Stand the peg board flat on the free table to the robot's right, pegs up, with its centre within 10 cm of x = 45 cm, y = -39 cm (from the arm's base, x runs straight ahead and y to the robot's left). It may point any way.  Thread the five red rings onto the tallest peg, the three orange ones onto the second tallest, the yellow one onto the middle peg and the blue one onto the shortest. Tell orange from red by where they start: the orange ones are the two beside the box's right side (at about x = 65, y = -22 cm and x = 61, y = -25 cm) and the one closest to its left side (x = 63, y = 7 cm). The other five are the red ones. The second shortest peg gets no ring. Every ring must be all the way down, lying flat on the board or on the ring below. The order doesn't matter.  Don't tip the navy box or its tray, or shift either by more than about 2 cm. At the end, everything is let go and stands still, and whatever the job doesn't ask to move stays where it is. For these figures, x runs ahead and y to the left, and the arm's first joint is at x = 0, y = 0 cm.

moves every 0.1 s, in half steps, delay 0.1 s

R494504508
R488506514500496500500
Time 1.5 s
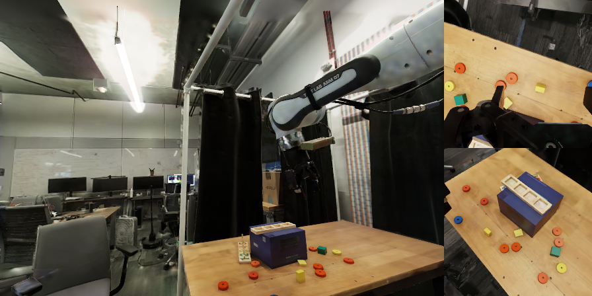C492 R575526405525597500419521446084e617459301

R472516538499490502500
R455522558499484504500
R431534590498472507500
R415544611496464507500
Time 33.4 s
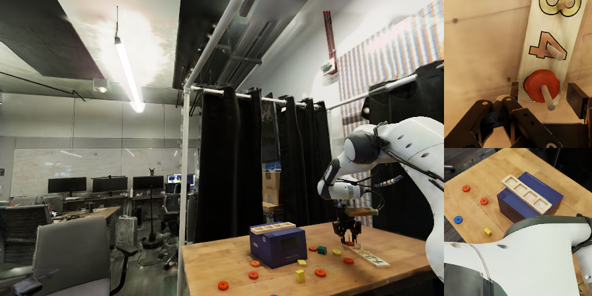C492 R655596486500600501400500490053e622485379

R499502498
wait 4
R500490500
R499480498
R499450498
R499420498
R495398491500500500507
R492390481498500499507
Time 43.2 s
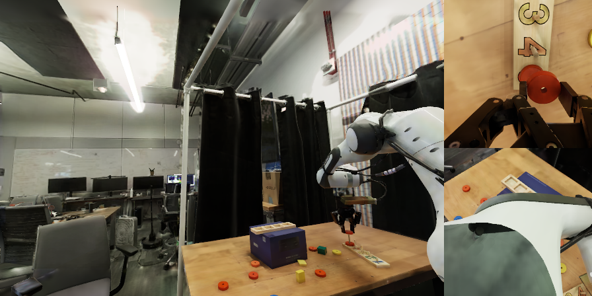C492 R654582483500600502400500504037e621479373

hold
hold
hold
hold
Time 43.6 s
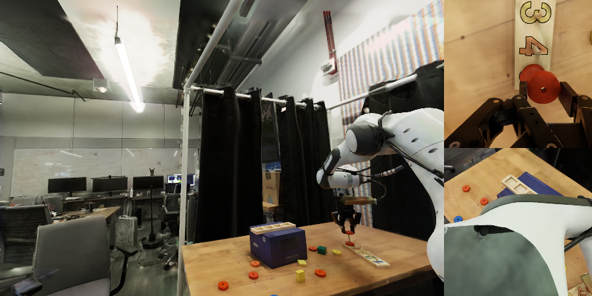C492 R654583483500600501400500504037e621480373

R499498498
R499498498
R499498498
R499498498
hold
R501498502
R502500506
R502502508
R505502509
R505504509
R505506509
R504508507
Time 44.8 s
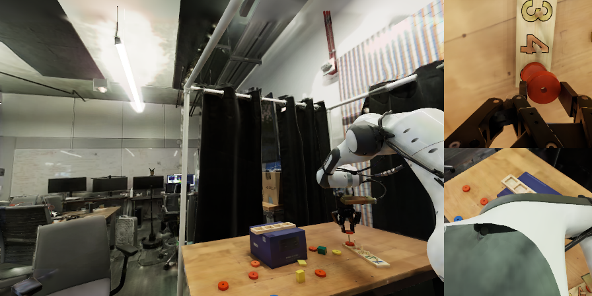C492 R654582484501600502400501504037e621480373

R504510507
R504510505
R504510505
R504508507
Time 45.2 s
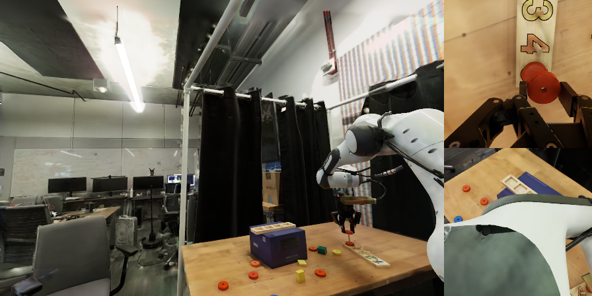C492 R654583484501600501400501504037e621480374

R504508507
R504508507
R504508505
R502506506
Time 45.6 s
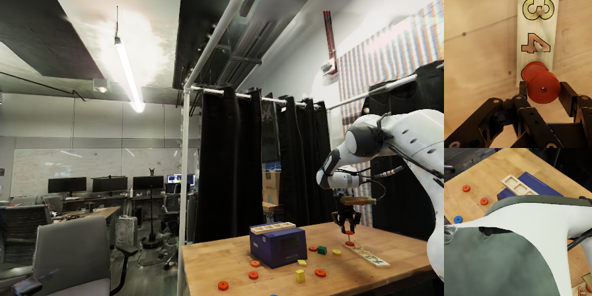C492 R655583484501600501400501504037e621481374

R501504504
hold
R498502501
hold
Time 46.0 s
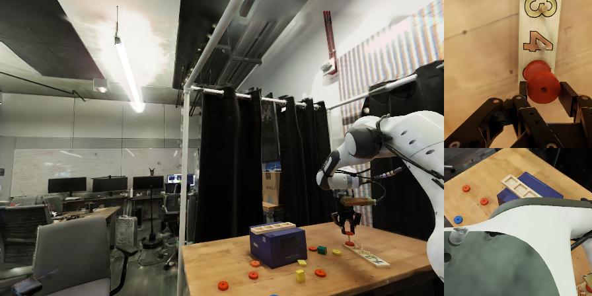C492 R655584485501600501400501504037e621482375

R498502499
hold
R498502501
hold
R498502501
R498504501
R499504502
R499508502
R499512502
R499516502
R499522502
R499520502
R499520502
R499520502
R499514502
R497506505
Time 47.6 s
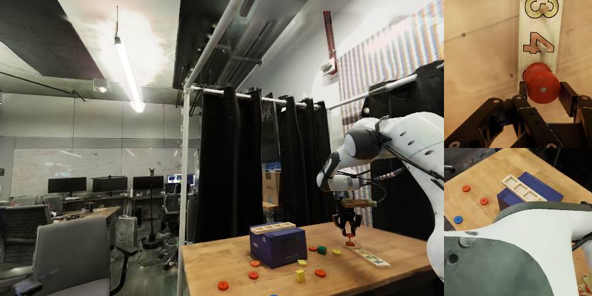C492 R655587484501600500400501504037e621482376

R498500507
R498498507
R497498503
hold
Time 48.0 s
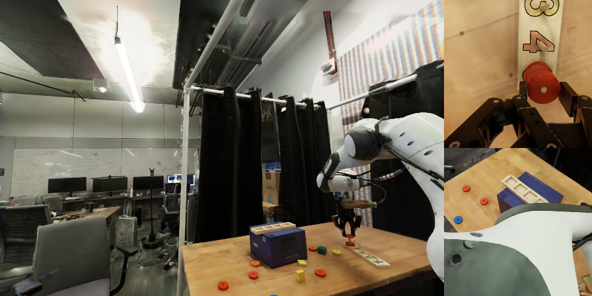C492 R655587485501600501400501504037e621483376

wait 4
R499504498
R499510498
R499522498
R499534498
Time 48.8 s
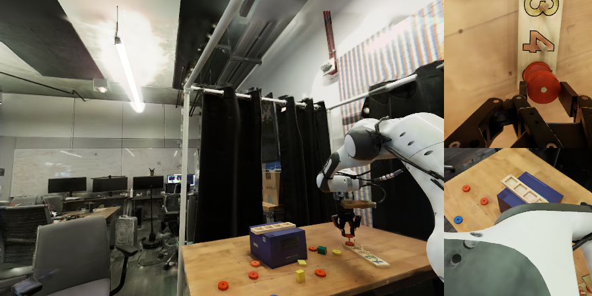C492 R655587486501600501400500504037e621483376

R501538498
R501538498
R501530498
R501522498
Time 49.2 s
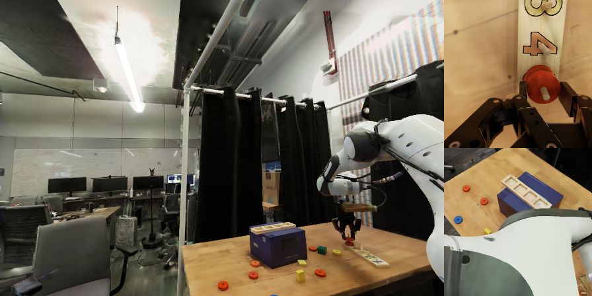C492 R655592486500600501400500504037e622484377

R501514498498498501517
R501508498498498501517
R501506498500500500517
R499504498500500500510
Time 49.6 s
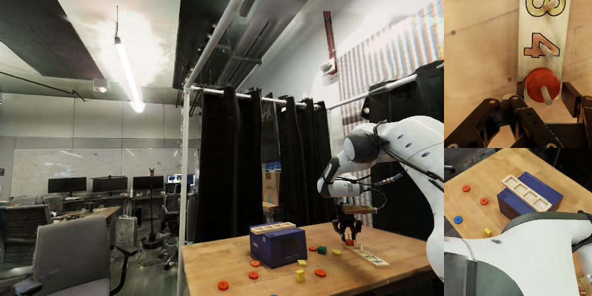C492 R655593486500600501400500504047e622485378

R499504498
R499504496
R499504496
R499504498
R499504498
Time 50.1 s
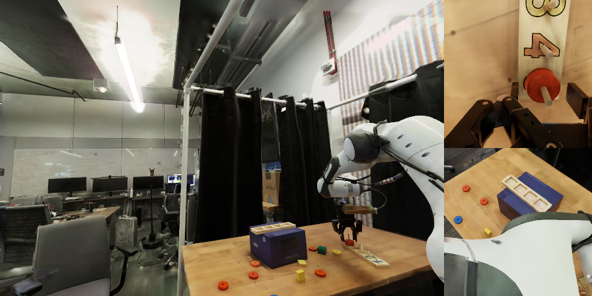C492 R655594486500600501400500504053e622485378

hold
hold
hold
hold
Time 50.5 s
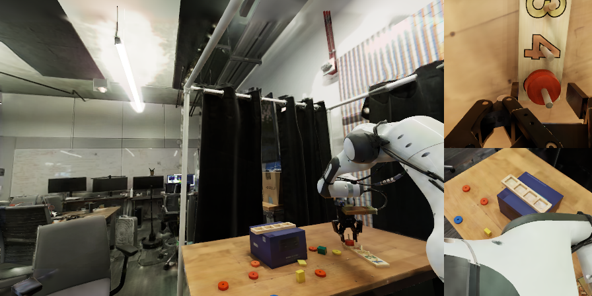C492 R655594485500600501400500504053e622485378

R500488500
R500478500
R500450500
R500422500
R490404488498500501507
R481400472496500501507
R457420440496500499506
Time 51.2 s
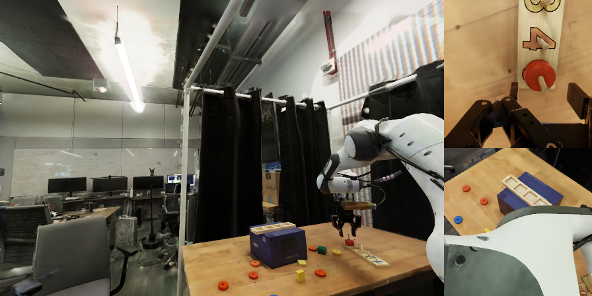C492 R655587487500600503400500504057e621482376

R435444411
R407470373493502498500
R392484349494504495500
R381492335496504495500
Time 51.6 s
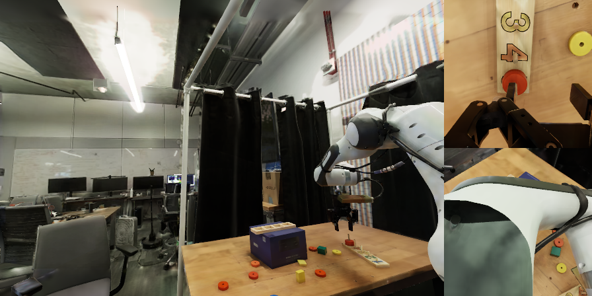C492 R645580479498600502400498502060e618475367

R375494329499504496500
R371494330501504496500
R371494334501504496500
R369496343503506495500
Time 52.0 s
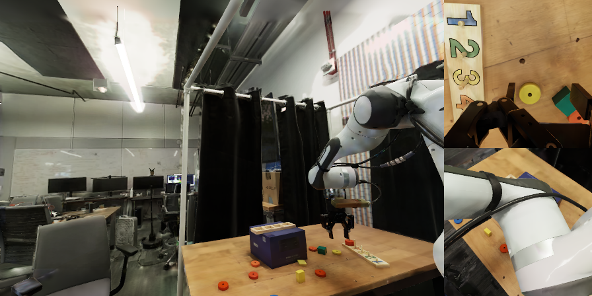C492 R626581458498600500400498502060e614465352

R367498352503506495500
R377500364503506495500
R385502376505506494500
R406510403505506496500
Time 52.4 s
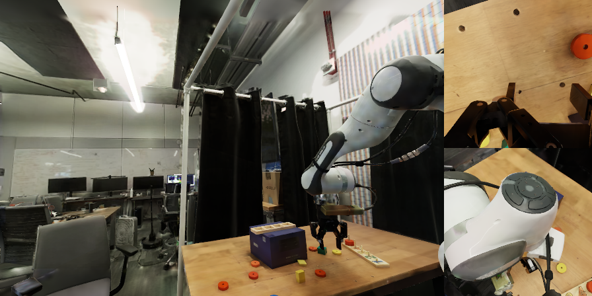C492 R604583439499600499400499502060e612460337

R421520426505506496500
R449532461503506497500
R465542490503506497500
R483536507503506497500
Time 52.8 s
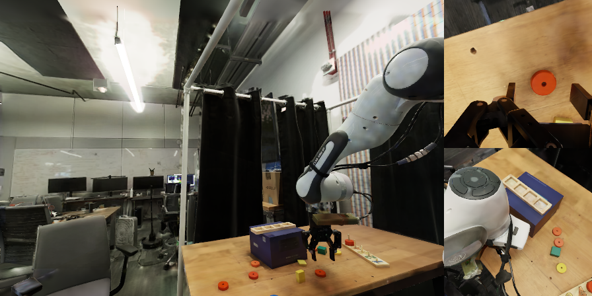C492 R591588428499600500400499502060e610459330

R493530517501506496500
R498518515501506496500
R500508515
R500500515
